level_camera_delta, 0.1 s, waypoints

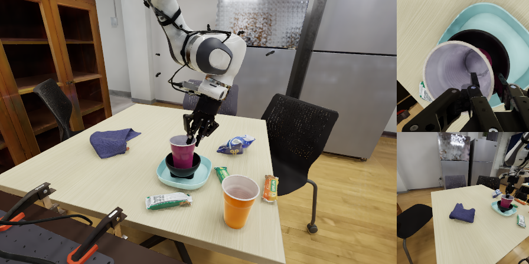R -4 314 579, -33 94 -11, 83 34 45, 27. Camera 440, 2 43 90, 100 -4 0

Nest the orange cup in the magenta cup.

R514477505501501501501
